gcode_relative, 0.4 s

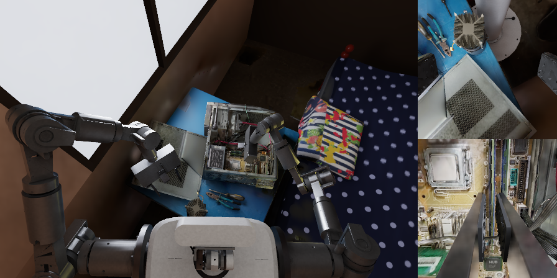R 518 -186 73, 1 13 -99, 99 -11 0, 8. L 265 168 333, -33 -24 -91, -60 80 0, 94. Camera 7 20 1339, 42 -1 -91, 1 -100 2

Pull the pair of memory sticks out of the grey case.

T1 G91 G1 X-1.6 Y-0.2 Z-4.1 A-3.9 B0.0 C-0.1 S7.0
